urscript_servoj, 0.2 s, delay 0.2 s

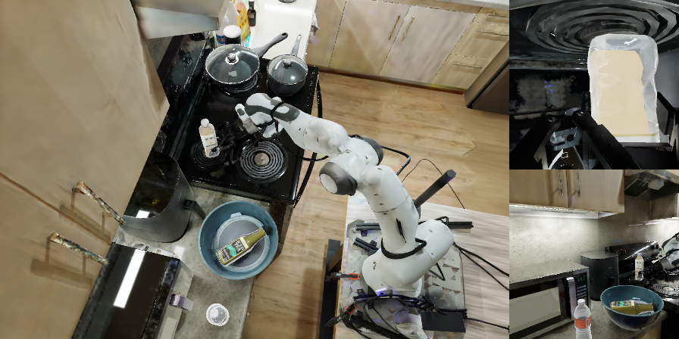R joints -43 55 6 -71 77 123 -114, 750 -371 80, 79 45 -42, -47 88 6, 58. Camera 425 314 1290, 9 -44 -89, -98 -19 -1
servoj([-0.7443, 0.9616, 0.1028, -1.2469, 1.3435, 2.1471, -1.9958])
rq_move(86)

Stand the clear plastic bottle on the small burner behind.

servoj([-0.7379, 1.0053, 0.1218, -1.2049, 1.3632, 2.1651, -2.0497])
rq_move(203)
